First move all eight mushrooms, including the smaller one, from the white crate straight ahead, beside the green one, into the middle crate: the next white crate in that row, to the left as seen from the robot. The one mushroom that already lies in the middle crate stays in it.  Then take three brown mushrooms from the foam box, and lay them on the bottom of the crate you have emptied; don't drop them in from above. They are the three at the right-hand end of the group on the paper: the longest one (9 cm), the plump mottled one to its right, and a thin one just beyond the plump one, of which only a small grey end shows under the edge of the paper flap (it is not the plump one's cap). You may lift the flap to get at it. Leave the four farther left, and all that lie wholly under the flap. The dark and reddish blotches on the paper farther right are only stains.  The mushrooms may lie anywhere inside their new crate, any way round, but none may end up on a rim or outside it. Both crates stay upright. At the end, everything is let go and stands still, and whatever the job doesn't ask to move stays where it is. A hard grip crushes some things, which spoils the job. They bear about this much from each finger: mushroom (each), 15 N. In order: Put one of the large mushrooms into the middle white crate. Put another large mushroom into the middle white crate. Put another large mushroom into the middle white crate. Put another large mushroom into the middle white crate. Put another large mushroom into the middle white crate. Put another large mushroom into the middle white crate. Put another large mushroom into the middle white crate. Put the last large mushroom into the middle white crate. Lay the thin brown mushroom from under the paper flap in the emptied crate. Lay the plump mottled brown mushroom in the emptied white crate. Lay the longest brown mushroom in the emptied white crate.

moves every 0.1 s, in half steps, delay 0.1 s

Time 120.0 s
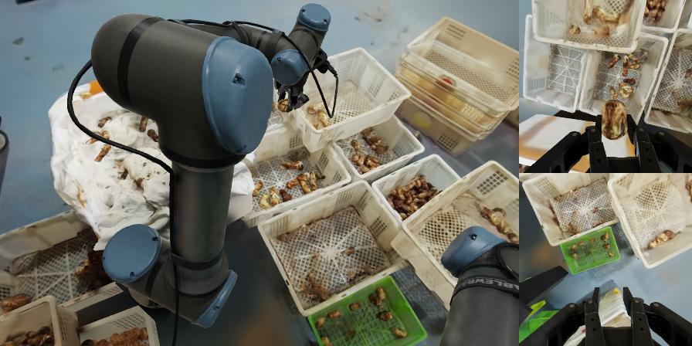C559 R615672273500600500600500509040 L524688425488599508559514420039

L629670424
L637698394503500501500
L619674400
L595670387504500502500
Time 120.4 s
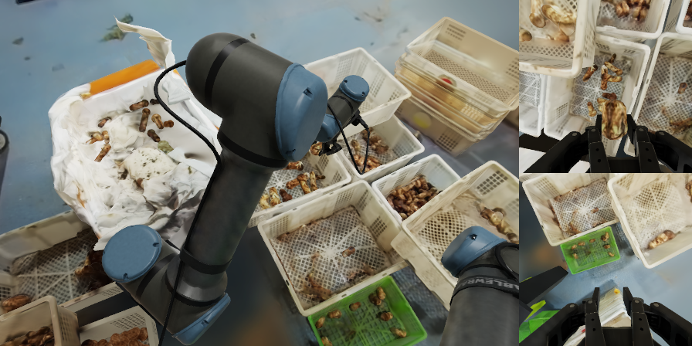C559 R615672273500600500600500509040 L551724408487599509559515420039

L589688360
L576666373
L552652371503500501500
L539662355
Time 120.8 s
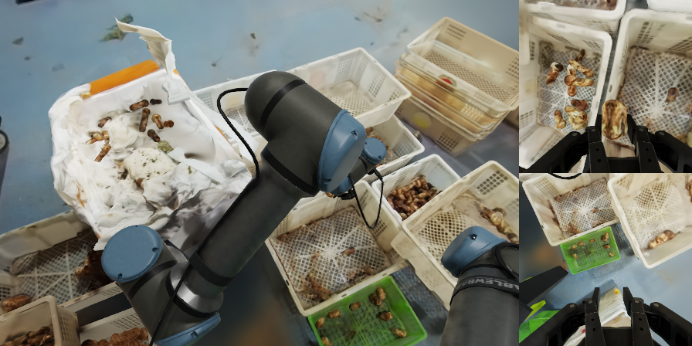C559 R615672273500600500600500509040 L566755386487598511559517421039

L536710304506502501500
L509682322
L493652344504500500500
L484620376
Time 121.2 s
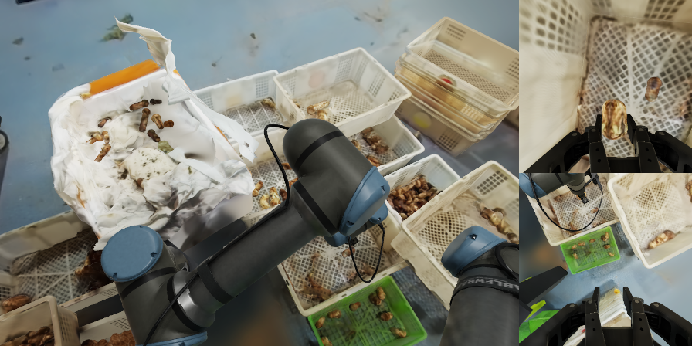C559 R615672273500600500600500509040 L570790352486598514558520421039

L482588407503500501500
L484554444
L492522476
L497506495
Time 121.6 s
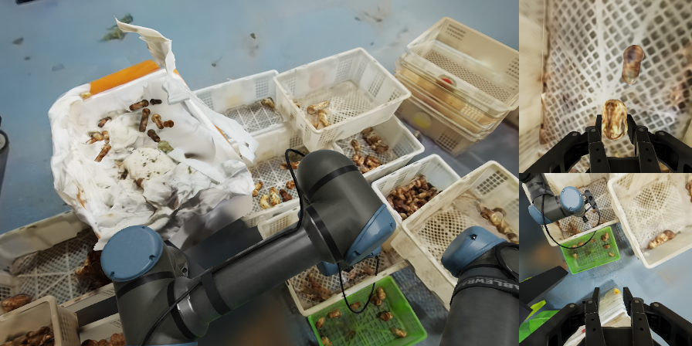C559 R615672273500600500600500509040 L568801340486598516558521421039

hold
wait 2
L497514499
L497526502
L496532505
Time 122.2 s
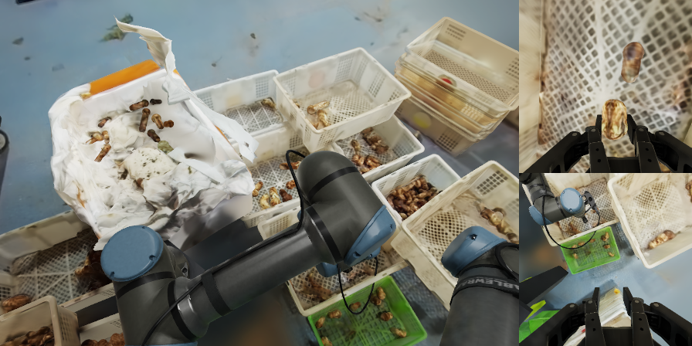C559 R615672273500600500600500509040 L567803340486598516558521421039

L497524507
L498512504
hold
L501500502500500500511
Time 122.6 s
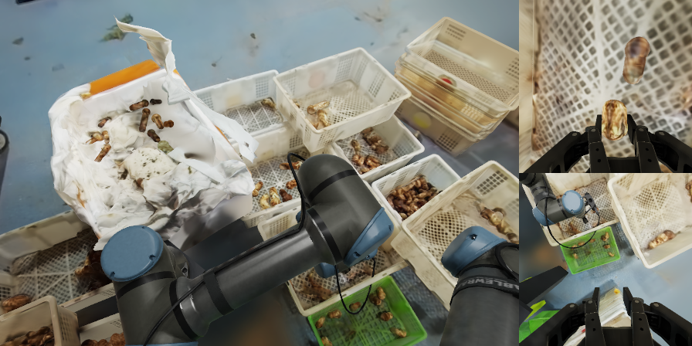C559 R615672273500600500600500509040 L567807340486598515558521421039

L501500502500500500511
L501500502500500500510
hold
L503452505
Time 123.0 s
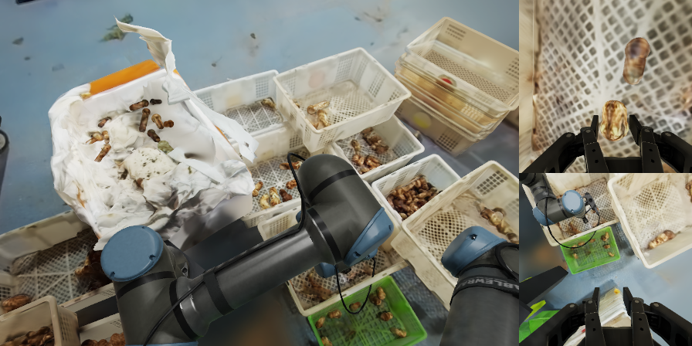C559 R615672273500600500600500509040 L567807340486598516558521421049

L505404511497498499500
L505370527496498500500
L501372539493498500500
L494376551491500501491
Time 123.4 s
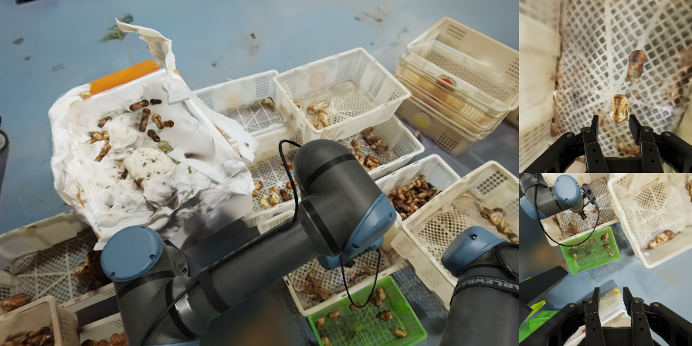C559 R615672273500600500600500509040 L567788344485598513559519421049

L489378554491500501491
L485382559491498501491
L481382561491498501500
L478384563491498501500
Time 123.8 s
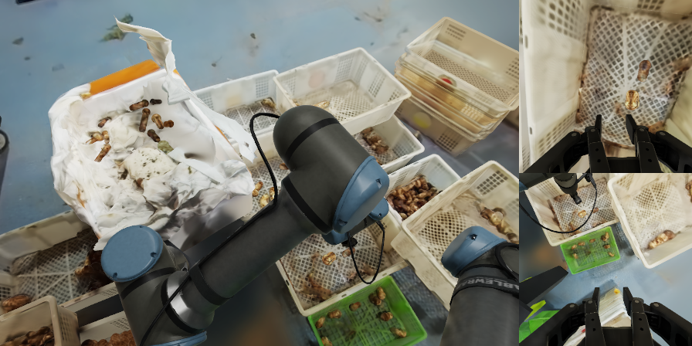C559 R615672273500600500600500509040 L564766355484599507559515421040

L476386564491500501500
L470388566489498502500
L467388568489498502500
L464390567489498502500
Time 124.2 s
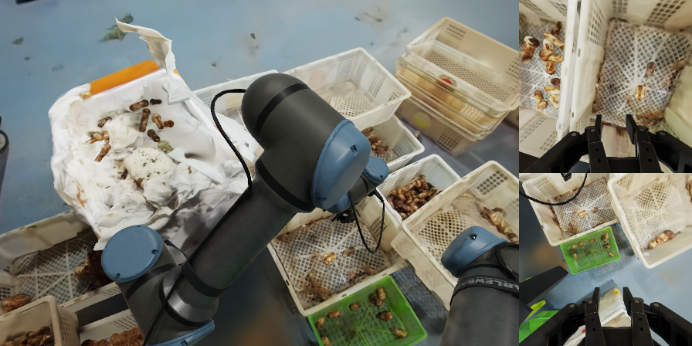C559 R615672273500600500600500509040 L558746367483598500560510420040

L464392567491500501500
L460394568491498501500
L456394570491498501500
L452396570491498501500
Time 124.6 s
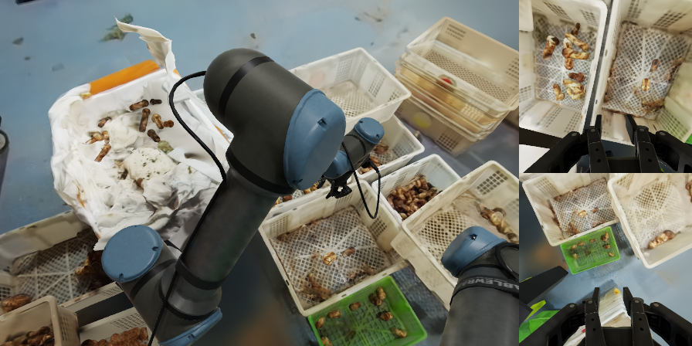C559 R615672273500600500600500509040 L551727379481598494560506421040

L449396569491500501500
L446400569491500501500
L443400568491498501500
L464436544
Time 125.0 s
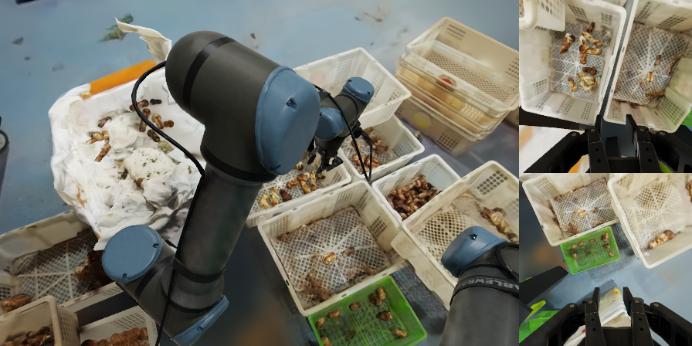C559 R615672273500600500600500509040 L541709392480597487561502420040

L486470518
hold
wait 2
L491488524
L456462589
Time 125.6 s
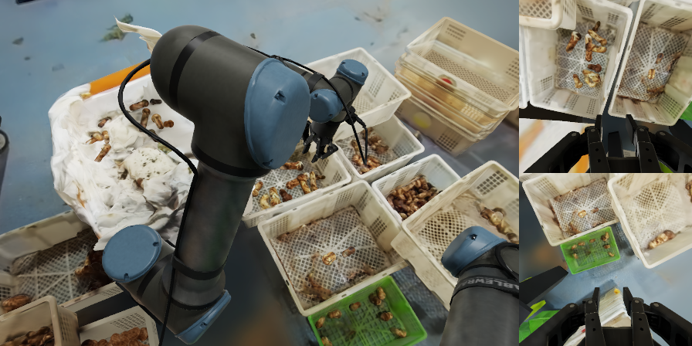C559 R615672273500600500600500509040 L539705395481597486561501421040

L400422673
L331386739
L372418665
L329404668
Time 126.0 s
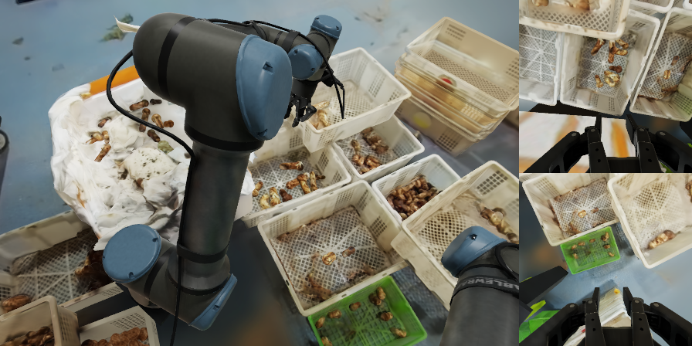C559 R615672273500600500600500509040 L520690425481597487561501421040

L273380672498500504500
L297394650
L293402610
L276396590497500502500
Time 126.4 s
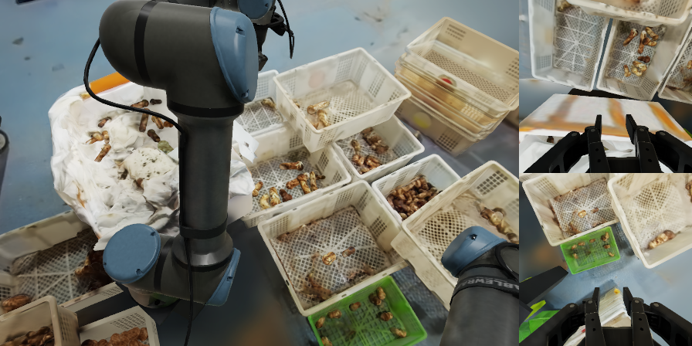C559 R615672273500600500600500509040 L485672452480597486561502421040

L301408577
L352432538
L401458519
L417462518
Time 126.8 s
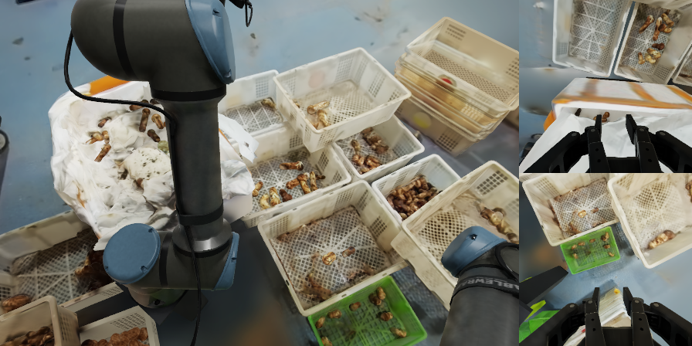C559 R615672273500600500600500509040 L449655465479597485561501421040

L480490503
hold
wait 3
L490496492
L482494486
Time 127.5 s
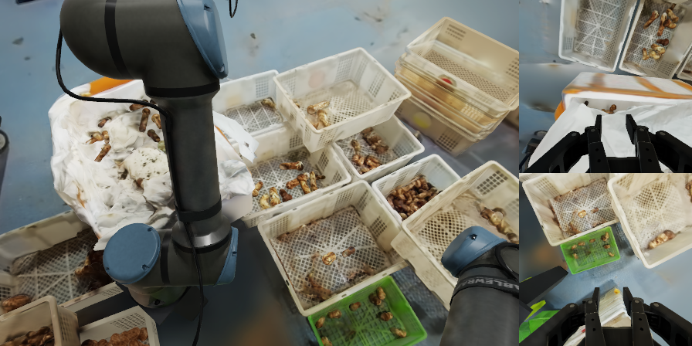C559 R615672273500600500600500509040 L446654465479597485561501421040

L476492480
L476492480
L476492480
L474492481
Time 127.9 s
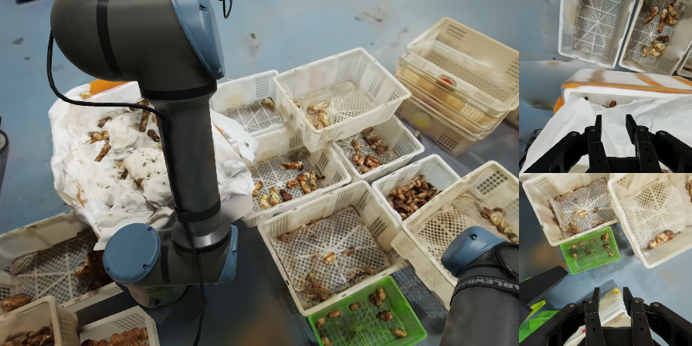C559 R615672273500600500600500509040 L442652462479597485561501421040

L477494482
L477496482
L476498480503500501500
L473498479
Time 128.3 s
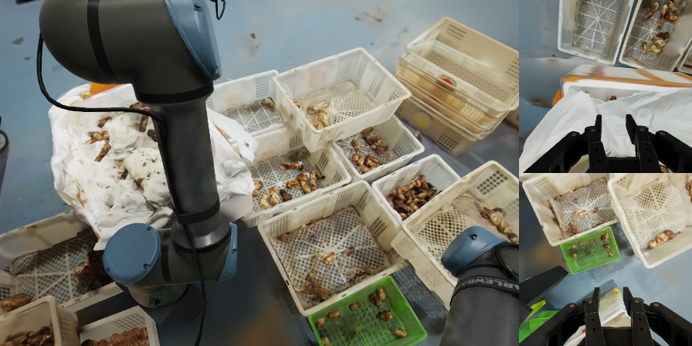C559 R615672273500600500600500509040 L438651459479597485561501421040

L475498478
L476500480
L476500480502498499500
L477500482
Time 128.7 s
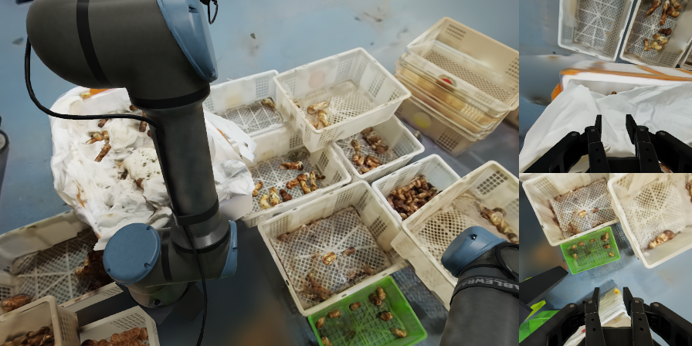C559 R615672273500600500600500509040 L432651454479597486561502421040

L477502482
L477506482
L474508481
L474508481503498501500
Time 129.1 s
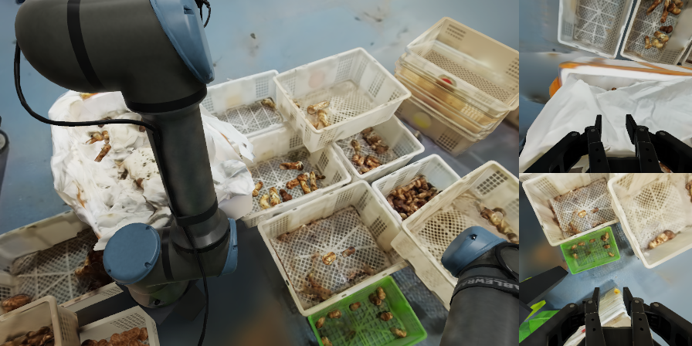C559 R615672273500600500600500509040 L429652451479597487562502421040

L476506480
L476506480
L477506482
L477510482
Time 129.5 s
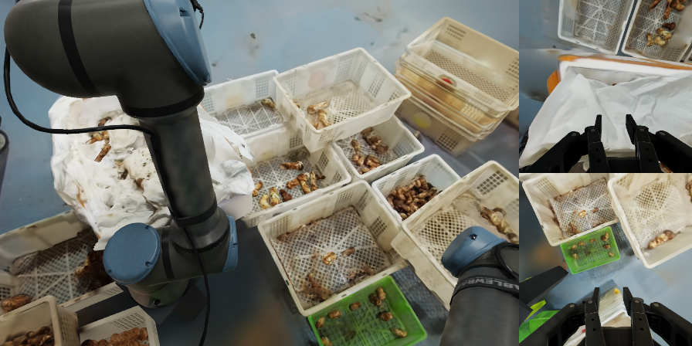C559 R615672273500600500600500509040 L424653447479597488563504422040

L478512483503498501500
L477514482
L477514482
L477514482
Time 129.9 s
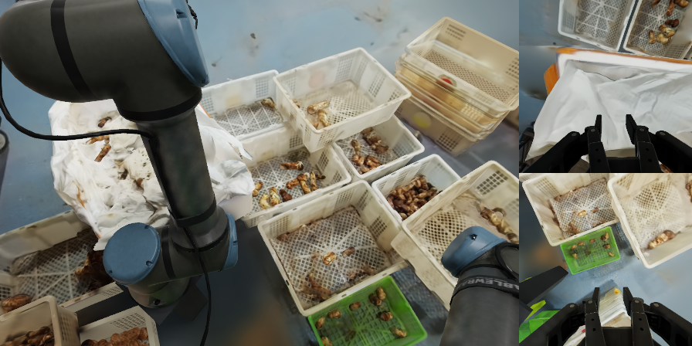C559 R615672273500600500600500509040 L420655444479597489563505423040

L477514482502498499500
L478512483
L479514485
L480518487500498500500
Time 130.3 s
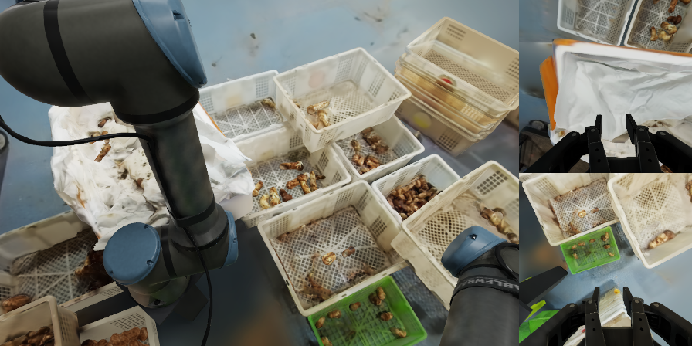C559 R615672273500600500600500509040 L416658441479597489564505423040

L481520484503498501500
L481520484
L481518484503498501500
L479520485
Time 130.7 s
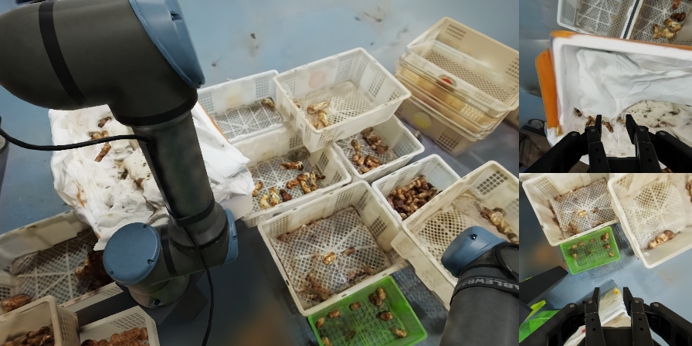C559 R615672273500600500600500509040 L412662438479597490565506424040

L482518486
L483522487502498499500
L483524487
L483526487502496499500
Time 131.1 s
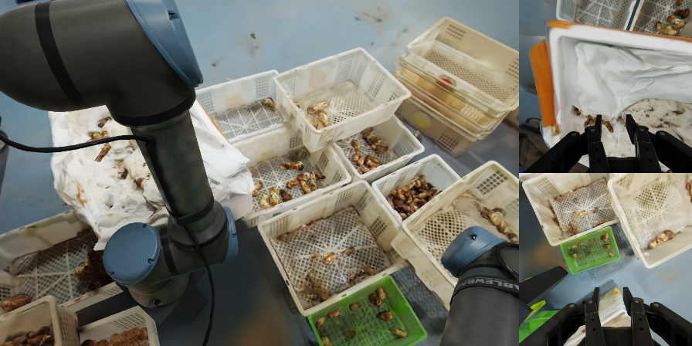C559 R615672273500600500600500509040 L408665435480597491566507425040

L484524489
L484524489503496501500
L483526487
L485526488
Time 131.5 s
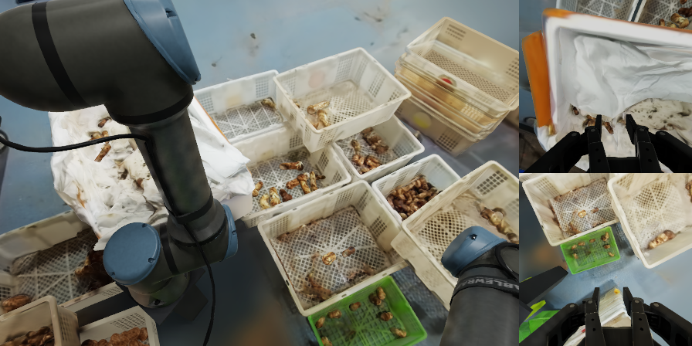C559 R615672273500600500600500509040 L406669434479598492567508426040

L486526490500498500500
L488528491502496499500
L488532491
L490532492502496499500
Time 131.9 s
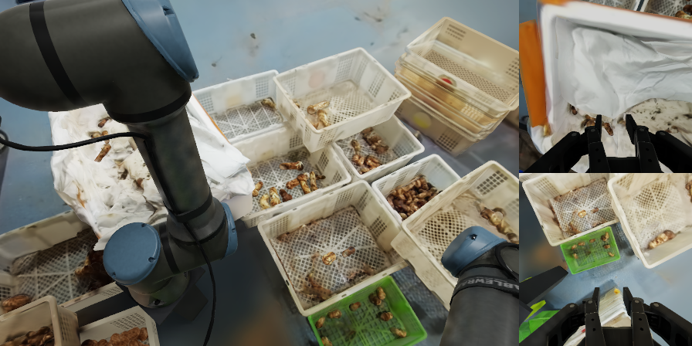C559 R615672273500600500600500509040 L403674431480598493569509428040

L490532492
L490530492501496502500
L489528493
L491520494
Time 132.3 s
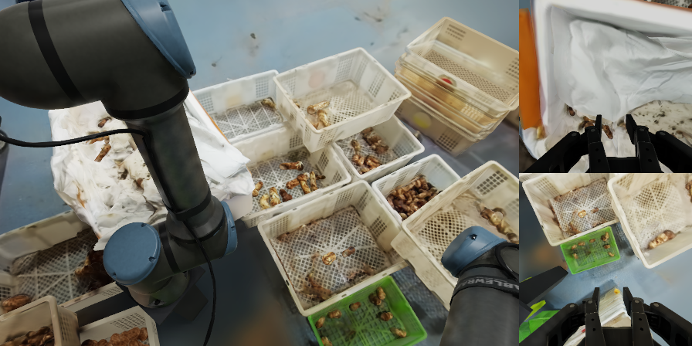C559 R615672273500600500600500509040 L401679430479598493570510429040

L495518496502498499500
L498520497
L496522498
L496522498
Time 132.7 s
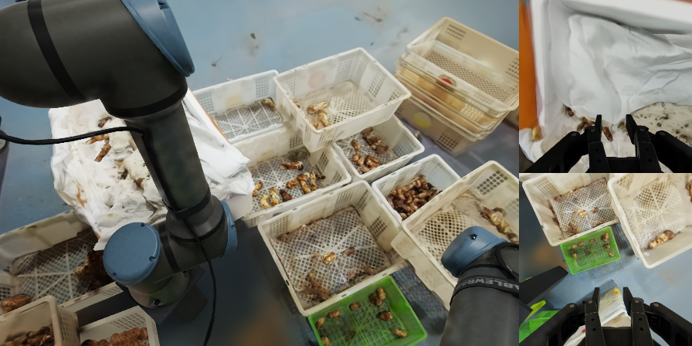C559 R615672273500600500600500509040 L400682430479598494570510430040

L496518498500498500500
L498518497
L498516497
L498516497500498500500
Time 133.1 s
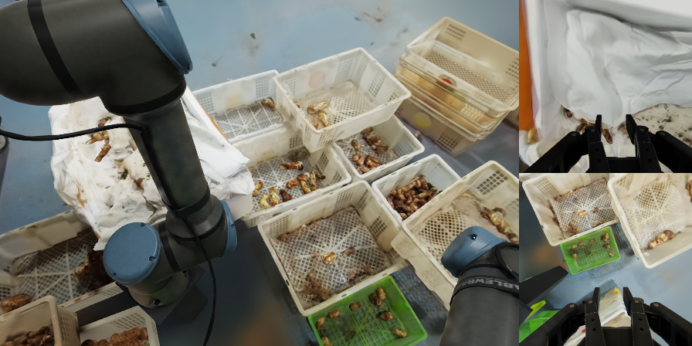C559 R615672273500600500600500509040 L400685429479598494571511430040

L497514499
L497512499
L499510498
L499510498
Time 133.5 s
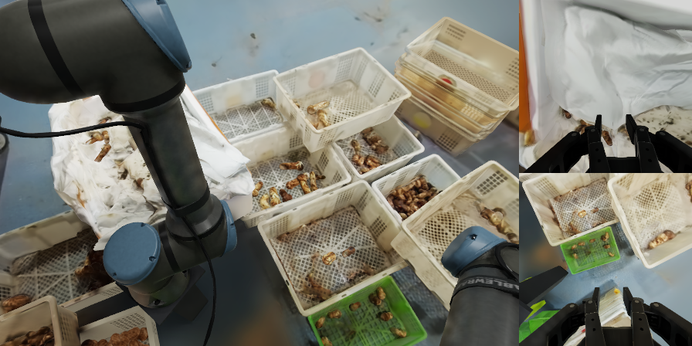C559 R615672273500600500600500509040 L399687429479598494572511431040

L499510498500498500500
L499510498
L499508498
L499508498
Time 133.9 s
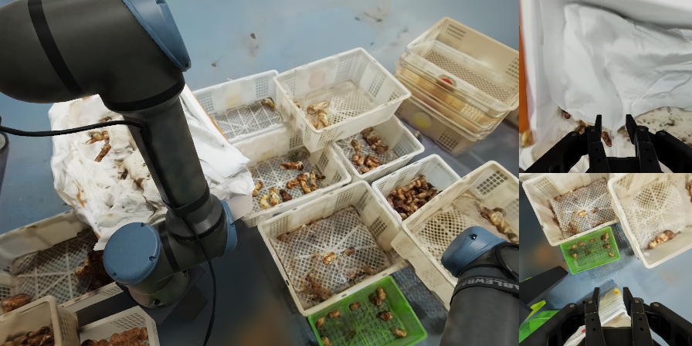C559 R615672273500600500600500509040 L399688429479598494572511432040

L497508499
L499510498
L499510498
L499510498
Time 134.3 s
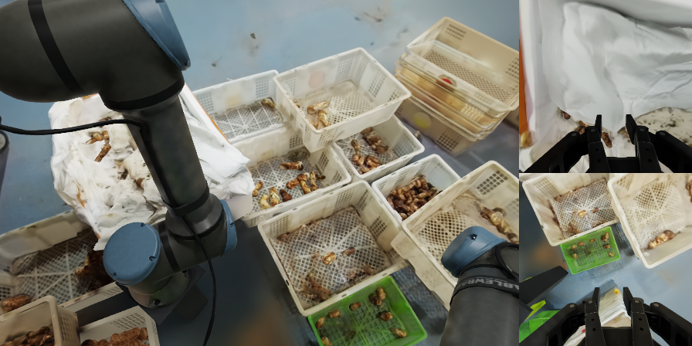C559 R615672273500600500600500509040 L399689429479598494572511432040

L499508498499498498500
L498508497
L499508498
L500506500
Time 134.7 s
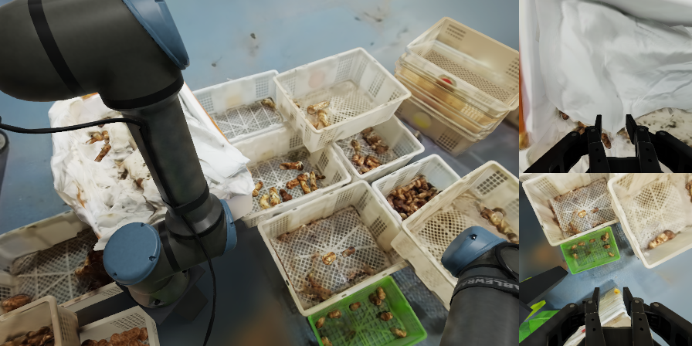C559 R615672273500600500600500509040 L398690428480598494573511432040

L500506500
hold
hold
hold
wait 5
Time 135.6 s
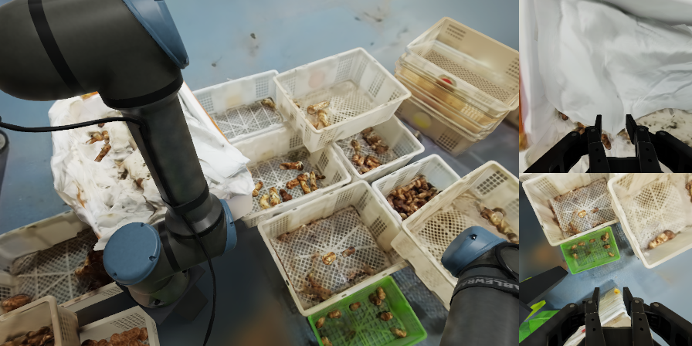C559 R615672273500600500600500509040 L398691429480598494573511432040

L475470483505486504500
L449442463509472506500
L425422443510462508500
L420426439510464508500
L449454459506478506500
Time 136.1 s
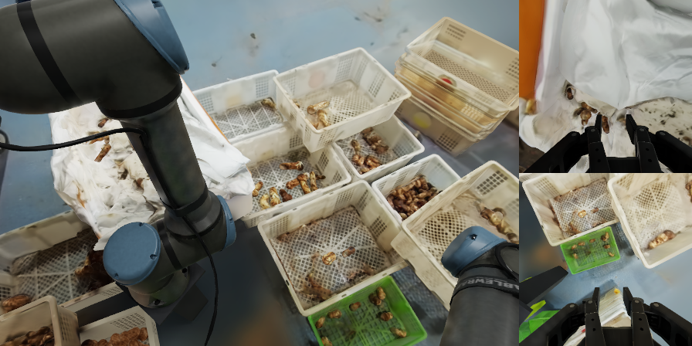C559 R615672273500600500600500509040 L387680420477597494584517448040

L478480483502490503500
hold
hold
hold
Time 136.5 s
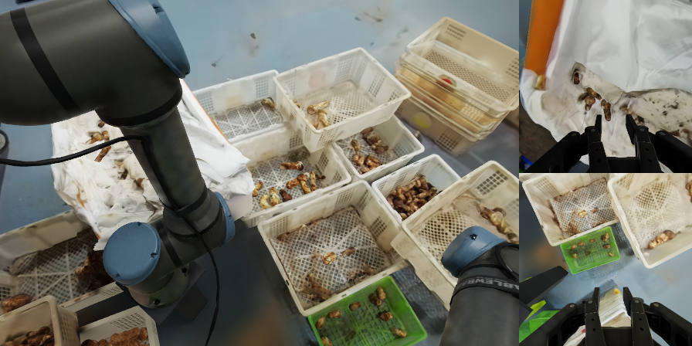C559 R615672273500600500600500509040 L384677418476597494586518452040

hold
L493508497
L478536490501496502500
L454572479503490505500
L437602464504486507500
L433614450506484506500
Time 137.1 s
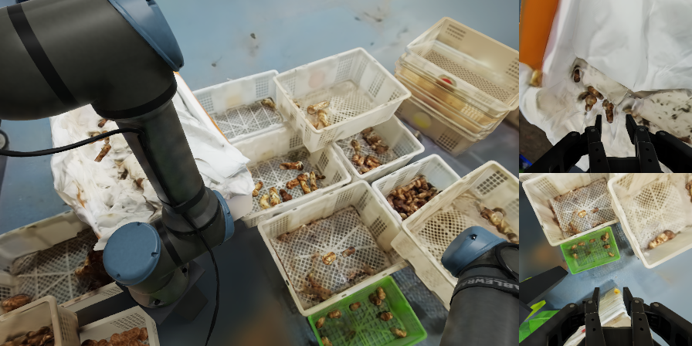C559 R615672273500600500600500509040 L377688415474596495588522457040

L439614439506484506500
L449600437504484507500
L462580443501486506500
L477550460502490503500
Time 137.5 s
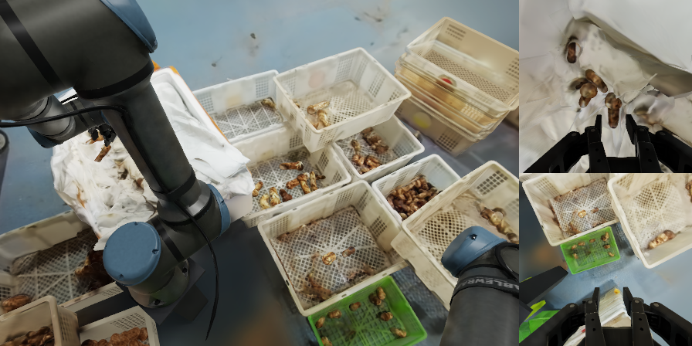C559 R615672273500600500600500509040 L368705405471595495590526465040

L490522480
L499506494
hold
hold
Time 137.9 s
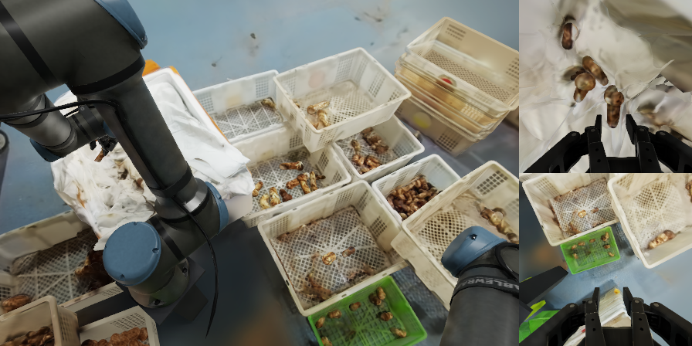C559 R615672273500600500600500509040 L366709402470595495591527469040

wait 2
L496512498
L493524497
L491532496
L496520498
L493520497
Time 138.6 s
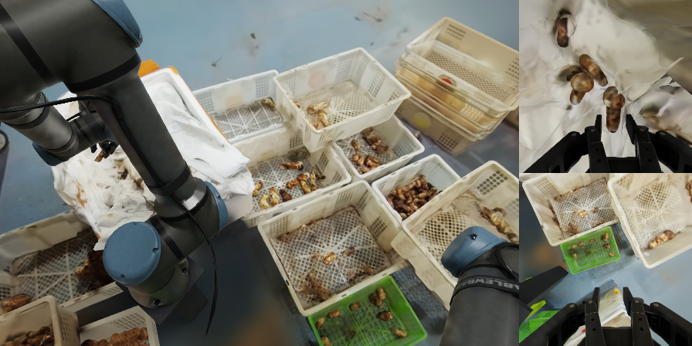C559 R615672273500600500600500509040 L365714401470595495591527469040

L492522498
L489532497
L494520499
L497508499
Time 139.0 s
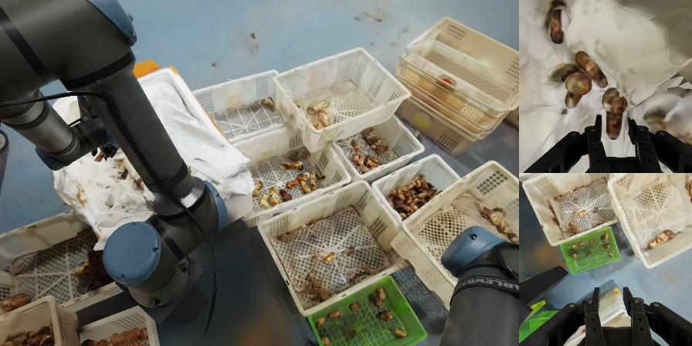C559 R615672273500600500600500509040 L364717401470595495591527469040

hold
L500500500500502500484
L500498500500502500484
L500498500500500500485
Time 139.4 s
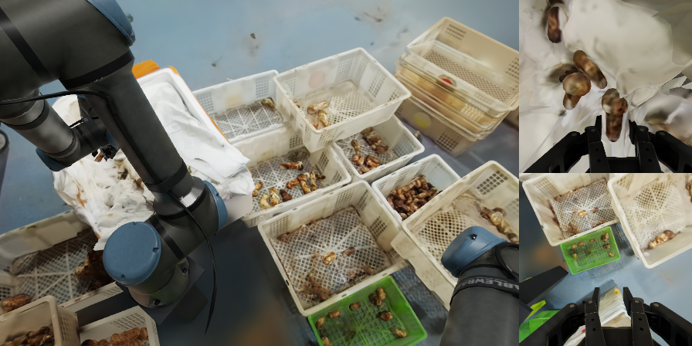C559 R615672273500600500600500509040 L364718401470595495591527468026

hold
L513454499
L529408498
L545374496
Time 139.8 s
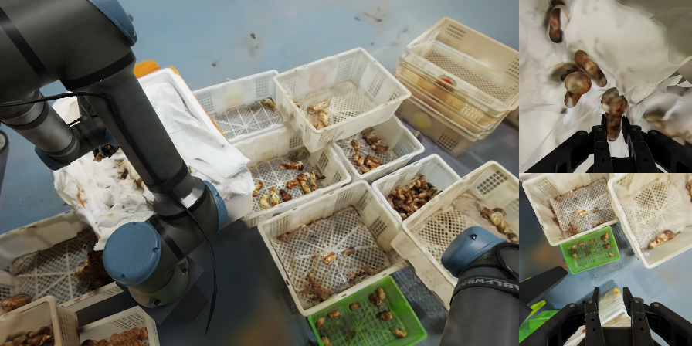C559 R615672273500600500600500509040 L365714401470595495591527468025

L550378493
L554380492
L557382493
L562384497
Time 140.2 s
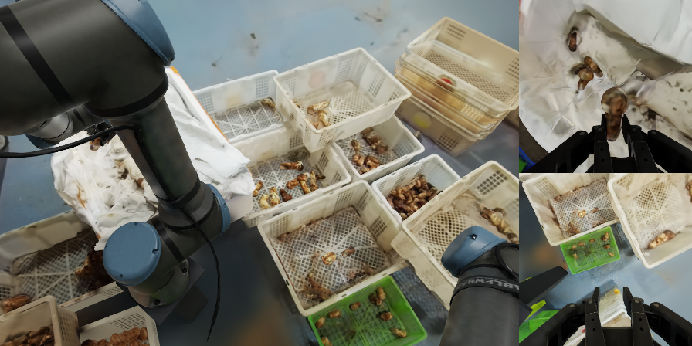C559 R615672273500600500600500509040 L374691399470595495591527468025

L567386501
L572388507
L574392508
L578396512
